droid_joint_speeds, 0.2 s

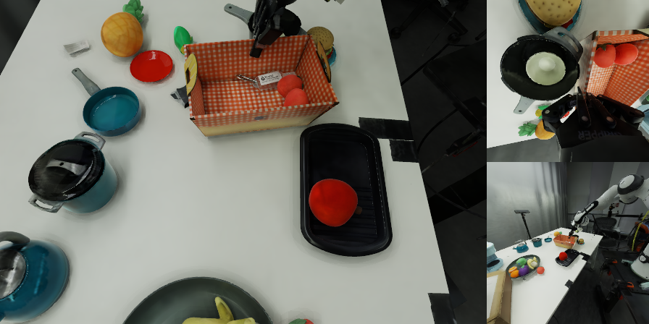R joints -71 47 33 -100 -5 154 -26, 579 -432 77, 39 10 -91, 27 94 22, 6. Camera 816 0 536, -20 -40 -89, -90 43 1

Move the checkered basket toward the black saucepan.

[-0.01, -0.01, 0.01, -0.04, 0.00, 0.07, 0.01, 0.62]
